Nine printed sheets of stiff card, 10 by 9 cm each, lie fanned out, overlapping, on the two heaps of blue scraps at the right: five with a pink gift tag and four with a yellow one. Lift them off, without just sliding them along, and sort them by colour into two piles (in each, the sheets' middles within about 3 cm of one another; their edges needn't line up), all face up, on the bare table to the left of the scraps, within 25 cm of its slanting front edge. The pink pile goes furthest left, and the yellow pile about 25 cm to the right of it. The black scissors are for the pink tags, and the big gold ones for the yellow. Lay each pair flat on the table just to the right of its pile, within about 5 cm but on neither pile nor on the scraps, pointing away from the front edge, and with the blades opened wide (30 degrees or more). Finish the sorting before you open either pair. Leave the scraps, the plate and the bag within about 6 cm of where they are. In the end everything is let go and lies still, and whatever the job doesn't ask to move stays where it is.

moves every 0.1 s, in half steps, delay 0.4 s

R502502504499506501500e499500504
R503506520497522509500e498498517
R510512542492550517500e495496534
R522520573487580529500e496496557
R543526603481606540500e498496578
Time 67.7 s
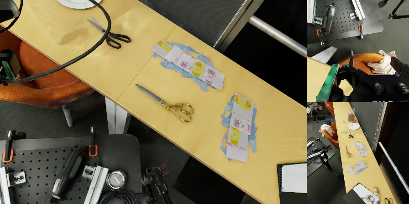C568 R429629306481597486402482507088e457534200

R569532631476628546500e503498599
R604534652470644552500e512502613
R638536663465654555500e525508620
R673540660462658558500e536514619
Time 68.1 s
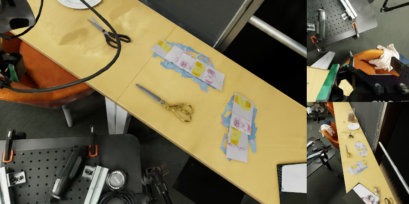C568 R431630311469594489409474532088e457534203

R703546647461658559500e547518613
R720548625462650558500e553524602
R722550599465638555500e555526587
R706546573470620549500e552526571
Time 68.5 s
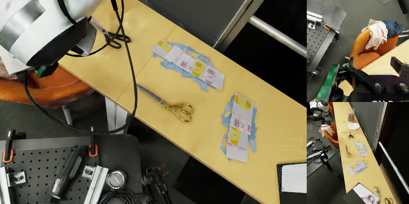C568 R450636333442580514474465590088e460534218

R669536551479596540500e544522552
R617522536485566530500e532516536
R559508528492538517500e518510519
R522496526497520509500
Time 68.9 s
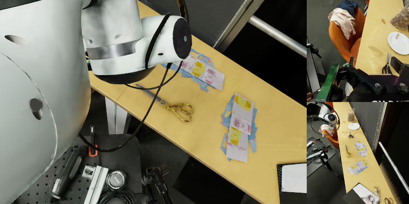C568 R484645347443568545551486585088e466537230

R504490523499512504500
R501488520500508503500
R503490517501508501500
R506490514501506501500
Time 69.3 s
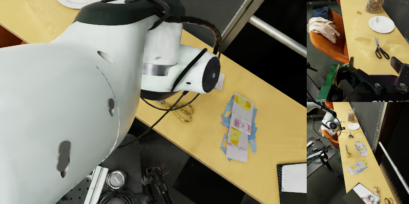C568 R498649349448565555572498570088e471539235

R505492510
R503494506
R502496504
hold
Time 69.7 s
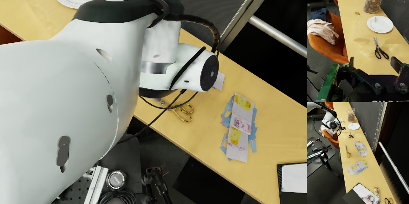C568 R498648351449565556573499568088e471539236

hold
R503502503499504501500e501500501
R517502511497512506500e504504507
R540506524496524510500e512508517
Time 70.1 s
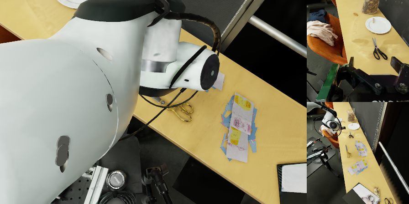C568 R498648352449565557574499567088e471539236

R566510538492538517500e519516529
R595518551489552523500e530524544
R619528560487564532500e538532555
R639536565486574539500e546542565
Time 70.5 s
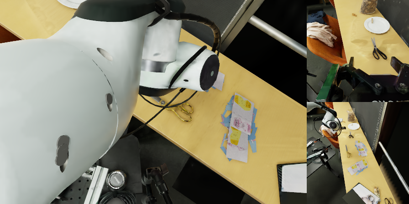C568 R500647353451564560578501563088e472540237

R658544563487582546500e553550572
R672552560487588551500e557556573
R683560551488594557500e563564573
R689566541491598563500e564570572
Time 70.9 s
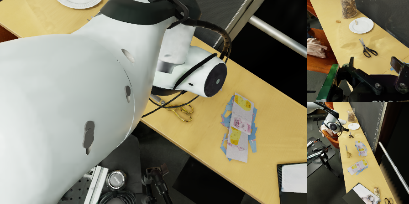C568 R516648360463561570593517534088e475543241

R690572528495600564500e566576567
R686578516498598567500e566580562
R678584503502598568500e565582556
R668586491506594566500e562584550
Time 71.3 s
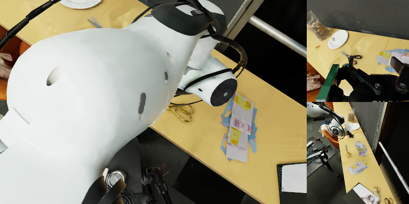C568 R539654366481558579591541491088e482549249

R654586483509590563500e558582544
R638584476510584559500e553580537
R621578474511576552500e548574531
R604568474510566545500e542568526
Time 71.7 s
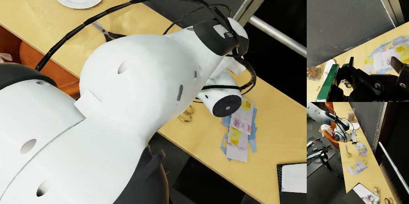C568 R566666366505557582554568450088e491559257

R584558478510554536500e533558520
R566544482509542528500e526548516
R545528490506528517500e516534512
R527514498503516508500e509520508
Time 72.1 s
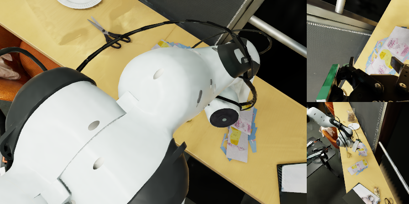C568 R588680360525557578499581441088e499570262

R516502504501506501500
R509496505
R507494504
R509496503
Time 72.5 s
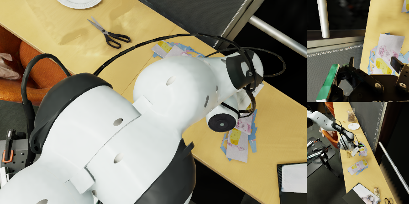C568 R595686357531558575477581447088e503576263

R507496501
R506498503
R504500501
hold
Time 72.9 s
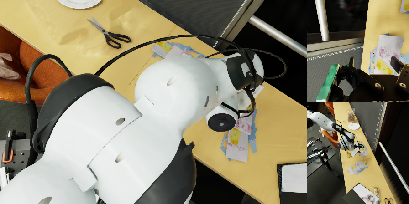C568 R595686357532558575475582448088e503576264

hold
hold
hold
hold
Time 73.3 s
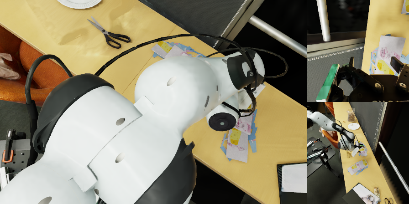C568 R596685357532557575476582448088e503576264

hold
hold
R498514476499500499460
R496530452500498500460
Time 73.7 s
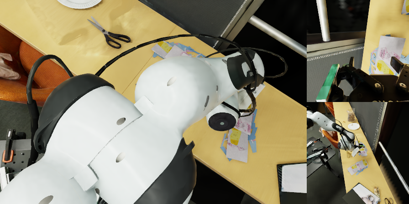C568 R596686358532558575476582447088e503577264

R492546432500498500460
R488550425501498501460
R487534441503498503475
R486526451506498503481
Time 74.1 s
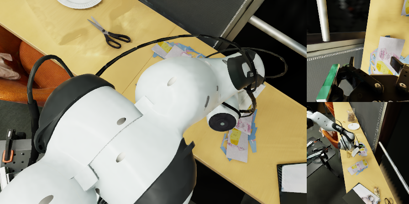C568 R597687356533558574478581446070e504577263

R483518459506496503500
R482514464506496503500
R483512465506498503500
R484506474506498503500
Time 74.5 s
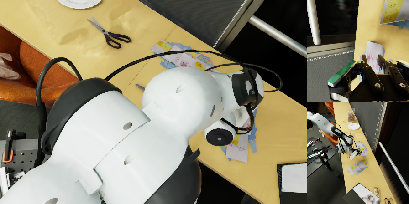C568 R597695346533559574478580445029e506577262

R485504481506498503500
R485504486506498503500
R486506489506498503500
R487510490
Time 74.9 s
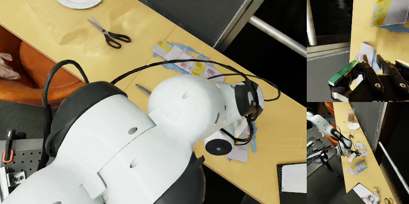C568 R597698342532559574478580445029e507577261

R487514490
R488512492
R490508493
R490502496
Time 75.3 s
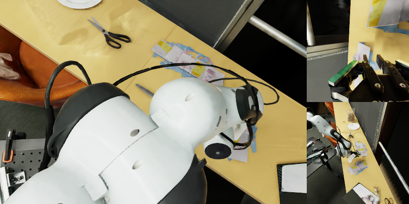C568 R596700340531559574478580445029e507577261

R491496497
R491494497
R491494497
R493494496
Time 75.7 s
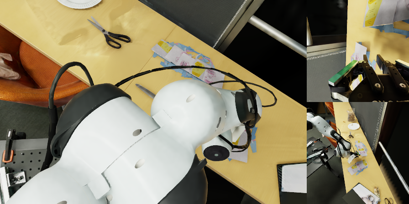C568 R596702339531560574478580445029e508578261

R493494496
R494494497
R496492499
R496492499
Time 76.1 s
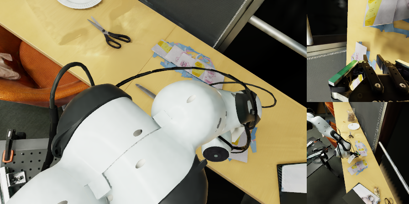C568 R596702339531558575478581446029e508578261

R496492499
R496492499
R497492500
R497496500
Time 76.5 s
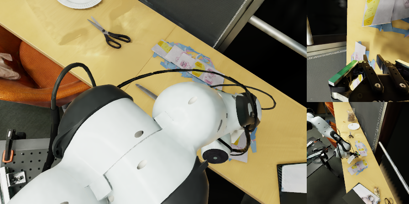C568 R595703339531558576478582447029e508578260

hold
hold
hold
hold
hold
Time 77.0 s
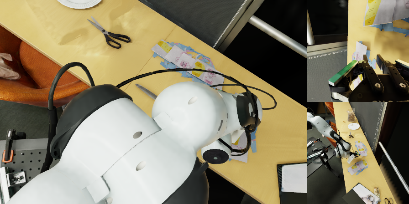C568 R595701338531558576478582447029e508577260

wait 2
R503508508
R507514513
R510520518
R516528521
R522528529
R528528537
R531528543
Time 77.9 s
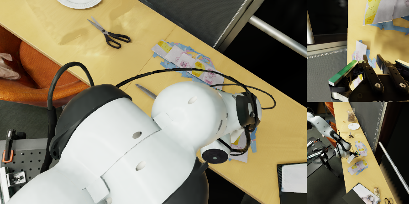C568 R594702339530558576478582447029e508577260

R530528544
R526528533
R525528529496504502500
R525526526496504502500
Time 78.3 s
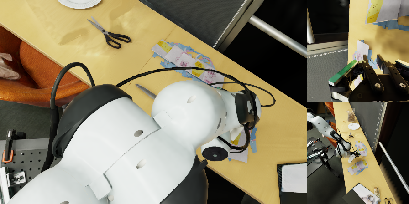C568 R595702342530556577479583448029e508579261

R523524525494504503500
R523522525494504503500
R520524522494504503500
R520524522494502503500
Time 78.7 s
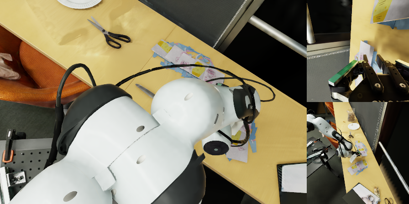C568 R597702346530556577480583448029e509582263

R520526522494502503500
R520526519494502503500
R517526514494502503500
R514526511494502503500
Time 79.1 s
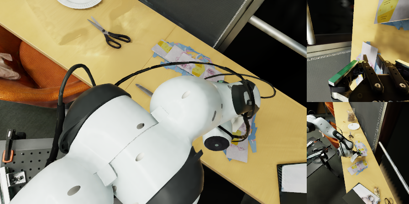C568 R598702349531556577480583448029e509584264

R513524507494502503500
R511524505494502503500
R511522505494502503500
R511522505494502503500
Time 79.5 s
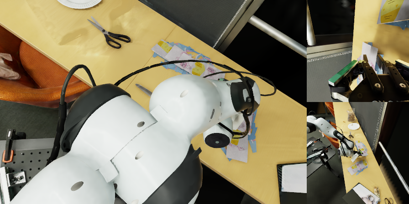C568 R599702351531556577479583448029e509586264

R510520507
R509514505
R506508503
hold
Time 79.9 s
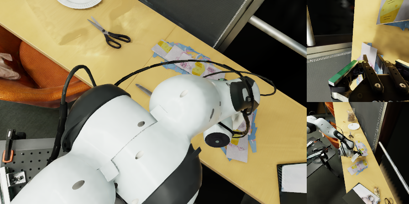C568 R600704351531557576479582448029e509587265

R501496499
R500494497
R500494497
R498496496
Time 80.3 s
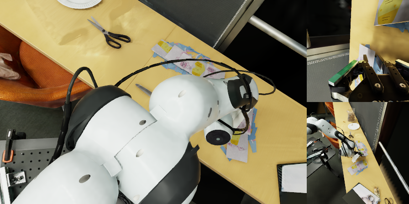C568 R601706352531558575478582447029e509589266

R498496496
R498496496
R498496496
R498496496
R497496497
R497496497
R497494497501498501471
R497490497501498501471
R500474500501498501472
R500456503501500501489
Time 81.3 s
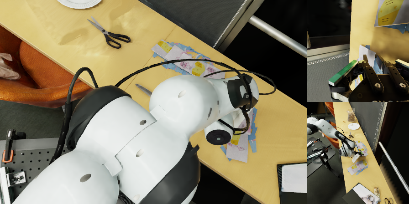C568 R601706352532558575478582446029e510590266

R499436501500500500495
R494424495
R490418490
R487412490
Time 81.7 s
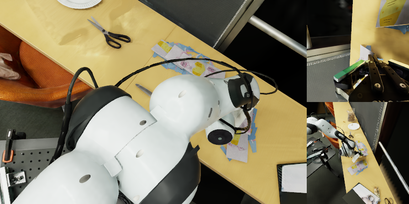C568 R602703353531557576478582447003e509588265

R486434495
R484462496
R483488498
R486506498
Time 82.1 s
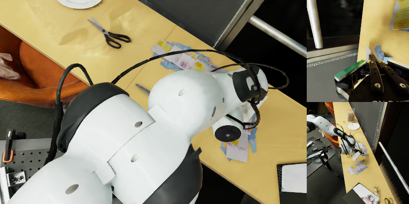C568 R603691353532557576478582447001e508582264

R487510499
R492504500
R497500503
R500496503
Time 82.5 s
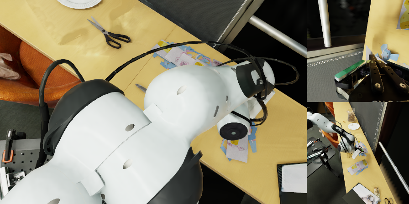C568 R602686352532557576478582447001e506577262

R503496503
R503496503
R503496503
R503496503
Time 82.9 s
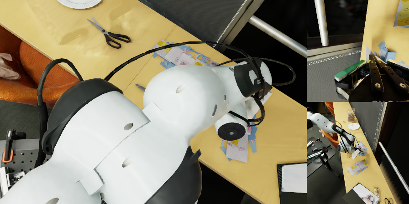C568 R601687352531558575478581446001e506577262

hold
hold
hold
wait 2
R473502538500490500499e496508510
